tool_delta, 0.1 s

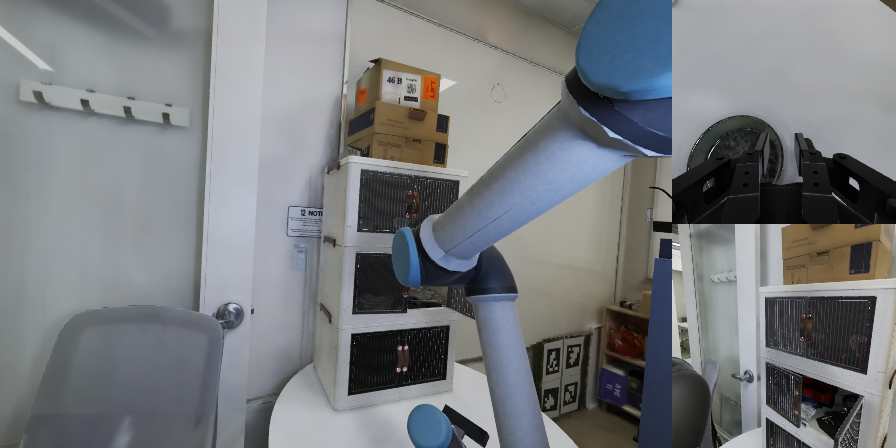R 334 578 600, 51 73 44, 61 5 -79, 24. Camera 628, 0 3 100, 100 -6 0

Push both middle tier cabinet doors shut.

R509496478500500500541
